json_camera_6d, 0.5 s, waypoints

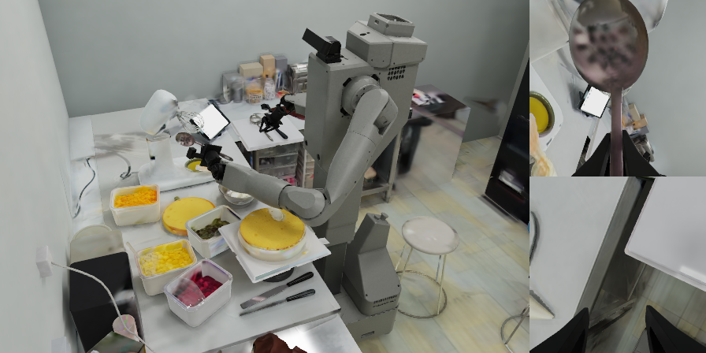R -5 -244 2474, -61 64 48, 62 0 78, 44. L -259 -130 1987, -43 -53 73, 38 -84 -39, 9. Camera 1321, 0 -83 -56
{"right": {"position": [-0.005, -0.244, 2.474], "rotation": [-0.497, -0.771, 0.398, 0.621, 0.004, 0.783], "gripper": 0.044}, "left": {"position": [-0.259, -0.130, 1.987], "rotation": [-0.818, -0.110, -0.564, 0.381, -0.839, -0.388], "gripper": 0.009}}

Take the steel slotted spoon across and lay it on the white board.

{"right": {"position": [-0.044, -0.222, 2.406], "rotation": [-0.553, -0.714, 0.429, 0.469, 0.159, 0.869], "gripper": 0.045}, "left": {"position": [-0.260, -0.134, 1.984], "rotation": [-0.821, -0.111, -0.560, 0.381, -0.838, -0.392], "gripper": 0.000}}
